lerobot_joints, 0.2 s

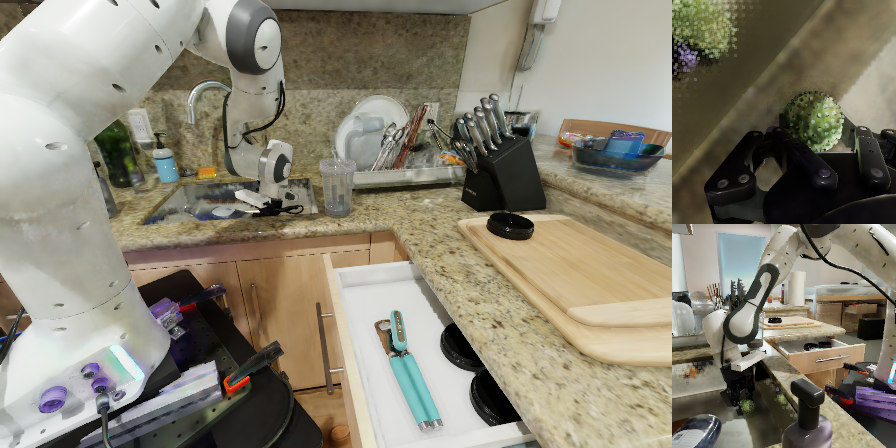R joints 6 50 25 -109 -17 135 34, 428 298 15, -35 -3 -94, -9 100 0, 59. Camera 42 -457 512, 62 64 -46, 71 -70 0
{"j1.pos": 6.1, "j2.pos": 49.8, "j3.pos": 25.1, "j4.pos": -108.8, "j5.pos": -17.0, "j6.pos": 135.3, "j7.pos": 33.8, "grip.pos": 66}

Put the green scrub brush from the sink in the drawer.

{"j1.pos": 4.7, "j2.pos": 46.0, "j3.pos": 26.8, "j4.pos": -108.3, "j5.pos": -15.3, "j6.pos": 130.9, "j7.pos": 32.6, "grip.pos": 21}
